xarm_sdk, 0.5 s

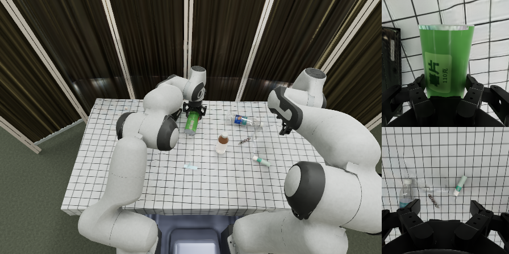R 456 -402 276, 0 0 -100, -100 7 0, 85. L 649 -2 67, -17 4 -98, -21 -98 0, 65. Camera -107 29 1114, 55 -1 -84, 1 -100 2
right.set_servo_cartesian([456.0, -401.5, 275.6, -180.0, 0.2, -94.2])
right.set_gripper_position(848)
left.set_servo_cartesian([648.6, -2.4, 67.1, -179.9, 10.0, -12.2])
left.set_gripper_position(649)

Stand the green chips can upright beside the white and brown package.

right.set_servo_cartesian([456.1, -401.5, 275.7, -180.0, 0.1, -94.2])
right.set_gripper_position(850)
left.set_servo_cartesian([640.8, 1.2, 80.7, -179.6, 11.1, -12.2])
left.set_gripper_position(248)
